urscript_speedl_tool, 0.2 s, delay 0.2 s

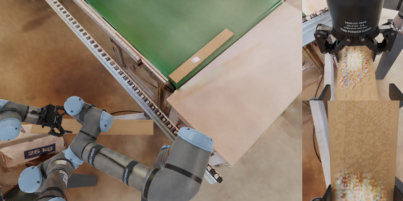R -308 984 280, -1 100 0, -1 0 -100, 82. L -400 920 277, 70 71 -1, -1 1 -100, 87. Camera 1606, 0 91 41, 100 0 0

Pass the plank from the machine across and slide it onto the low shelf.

speedl(in_tool([0.001, -0.001, 0.000, 0.00, 0.00, 0.00]), a=5) # right
rq_move(133) # right
speedl(in_tool([-0.033, -0.006, 0.090, -0.03, 0.00, 0.01]), a=5) # left
rq_move(2) # left
